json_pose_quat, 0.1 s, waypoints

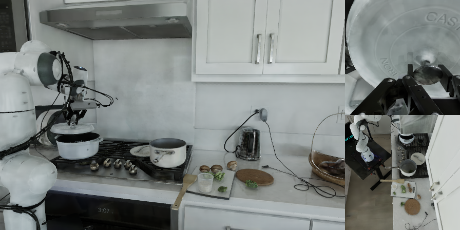R 250 584 236, -10 39 -91, -97 -22 1, 38. Camera 37 -803 498, 55 82 -16, 83 -55 1
{"arm": {"position": [0.250, 0.584, 0.236], "rotation": [0.126, -0.765, 0.610, 0.163], "gripper": 0.038}}

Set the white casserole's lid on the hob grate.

{"arm": {"position": [0.252, 0.585, 0.237], "rotation": [0.129, -0.767, 0.608, 0.161], "gripper": 0.000}}
